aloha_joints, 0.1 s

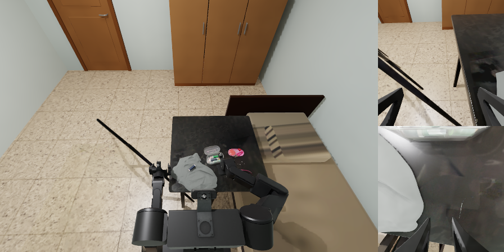R joints -38 40 62 -109 -49 -45 89, 379 -190 62, 8 3 -100, 23 -97 -1, 28. L joints -4 -5 2 105 4 0 -33, 441 241 70, 93 2 -38, 2 -100 -2, 99. Camera -98 65 1167, 63 -2 -78, -2 -100 1
[-0.076, -0.093, 0.033, 1.834, 0.076, 0.001, -0.575, 0.99, -0.664, 0.691, 1.076, -1.900, -0.863, -0.789, 1.554, 0.28]

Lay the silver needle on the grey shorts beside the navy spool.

[-0.076, -0.093, 0.033, 1.834, 0.076, 0.001, -0.575, 1.00, -0.674, 0.727, 1.112, -1.886, -0.930, -0.828, 1.528, 0.27]
